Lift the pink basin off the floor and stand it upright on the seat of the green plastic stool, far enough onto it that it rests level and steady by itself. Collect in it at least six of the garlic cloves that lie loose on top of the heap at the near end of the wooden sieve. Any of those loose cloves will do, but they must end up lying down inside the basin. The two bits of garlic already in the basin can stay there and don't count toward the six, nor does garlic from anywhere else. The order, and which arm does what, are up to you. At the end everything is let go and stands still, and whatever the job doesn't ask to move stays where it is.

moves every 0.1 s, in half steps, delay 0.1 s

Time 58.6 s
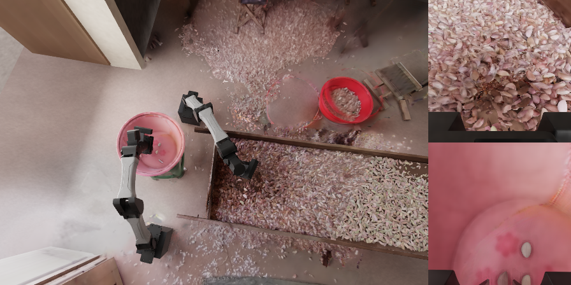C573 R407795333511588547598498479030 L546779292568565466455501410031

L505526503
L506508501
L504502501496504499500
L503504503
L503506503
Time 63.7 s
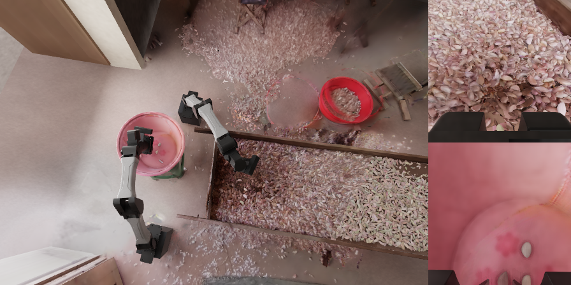C573 R407795333511588547598498479030 L546774294569562464454499411008

R504484499 L500494516
R509470496504500501500 L503486530
R518434490508504500500 L503470559
R528400486514508499500 L509448578
R544354478522520497500 L503430606498514500500
R554316476530532495500 L494416618500526502500
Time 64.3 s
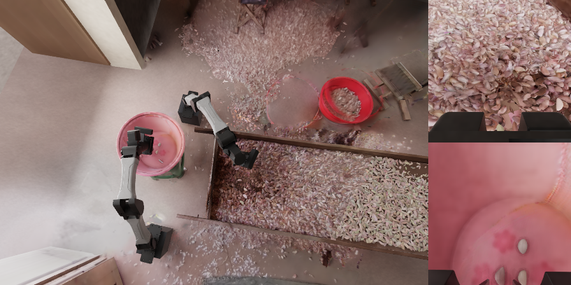C573 R408791331512588547598499478030 L545771305568565467455501411008

R568304466533540493500 L456418613505538503500
R580312453531546491500 L422430602510546506500
R602348434522548489500 L378458579516552509500
R620378422516550490500 L349480557522554514500
R637418410512550489500 L331502534524554515500
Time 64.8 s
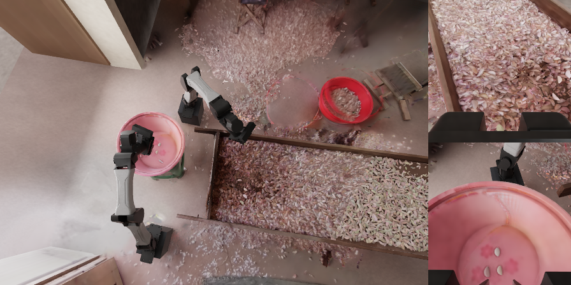C573 R420758327526575561591503458030 L536752329563564456441503419008

R647438405513550487500 L322512520526552517500
R649462405513548487500 L321516516528550516500
R648472419519546485500 L324514519528546516500
R649482432521544483500 L327512525528544514500
R649488436521544483500 L329508530528540514500
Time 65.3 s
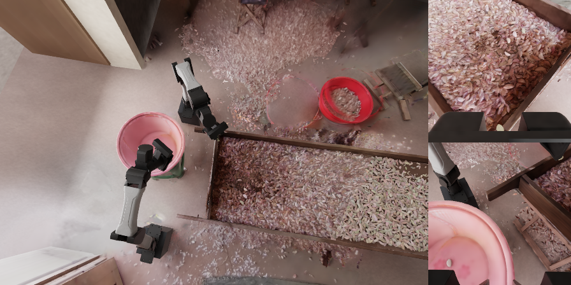C573 R449752308547571552574500432030 L502748332543573446418507443008

R650488437519542483500 L331502532525538513500
R649486436516542482500 L337496531523534511500
R649484434514540482500 L341506532521532510500
R646484430511540483500 L345518531523530509500
R644488429507538486500 L354552525525528509500
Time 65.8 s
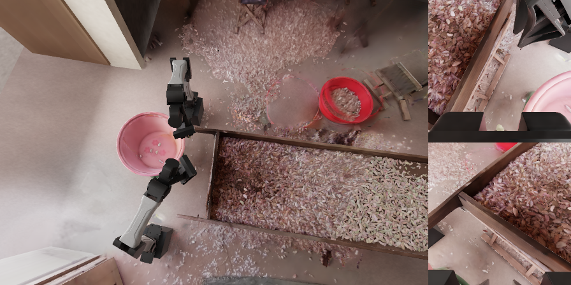C573 R478755293565565539551501414030 L467748335522581445404507472008

R646492428506538488500 L363574519522528507500
R647514442502538491500 L381612508524528507500
R652536455499538496500 L393634499522530507500
R649558487498538498500 L408640484515530511500
R645570506498538500500 L412640475507534515500
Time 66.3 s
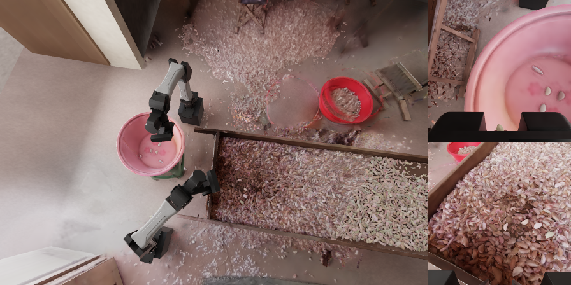C573 R507759279575563521526501403030 L443766342509590458400508496008

R619568528500528500500 L421628467504532516500
R597566538498520502500 L425614466500530516500
R563550535498512502500 L434588462497522513500
R548536530498508500500 L443576466496514511500
R526524515496506501500 L455556473496510509500
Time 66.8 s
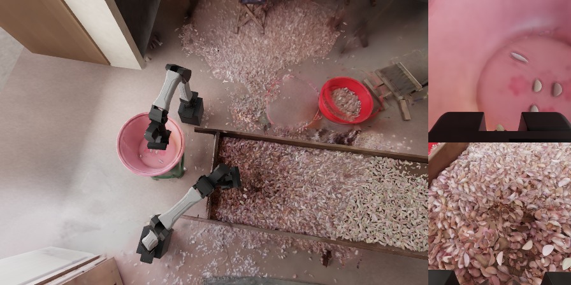C573 R528774285575565510513500401030 L433788341500593462401504510008

R516516507496506501500 L467542479497506507500
R508510498496506501500 L474528485499504504500
R505508495496504501500 L479522488
R505506495496504501500 L482522494505504503500
R505506495496504501500 L485522497507504503500
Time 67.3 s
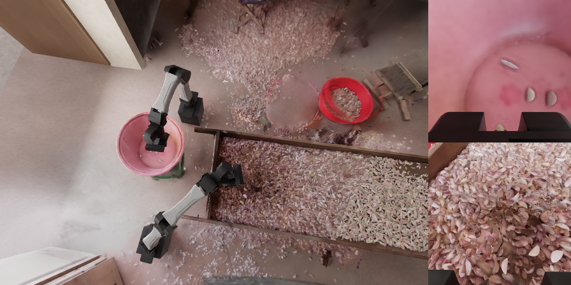C573 R531776287575566510513500401030 L429792338497591459401502513008

R505506495496504501500 L487524499507504503500
R505508495496504501500 L490518500505502503500
R503510495 L492510500
R501508496 L494504501
R502504498 L496502501
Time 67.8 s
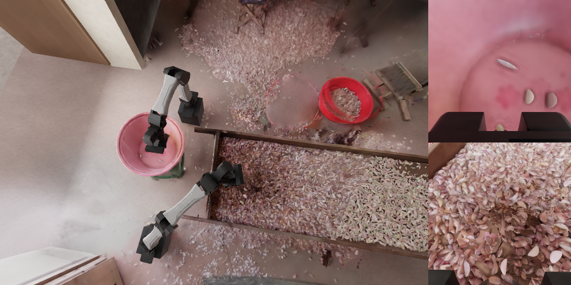C573 R531776287575566508512499401030 L428795338496592461401501514008

hold
R502494502
R500496502
hold
hold
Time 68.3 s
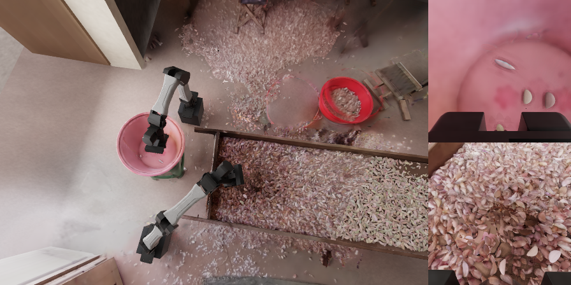C573 R531777286575566507511498401030 L428795338495592461401500514008

hold
R513504501 L502500500502500498523
R525504501 L500500500502500498524
R533508503 L500500500500500500517
R536514496 L500496500
